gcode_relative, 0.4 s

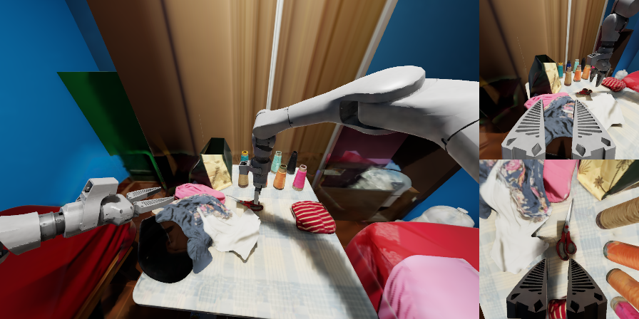R 508 -72 113, 0 -1 -100, 95 -32 0, 54. L 403 313 259, 73 -50 -46, -57 -82 0, 76. Base. Camera 45 26 658, 83 -1 -56, -2 -100 0

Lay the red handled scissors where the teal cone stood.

T1 G91 G1 X-10.6 Y-8.3 Z8.9 A0.0 B0.1 C-0.2 S55.4
T2 G91 G1 X0.0 Y0.0 Z0.0 A0.0 B0.0 C0.0 S77.3
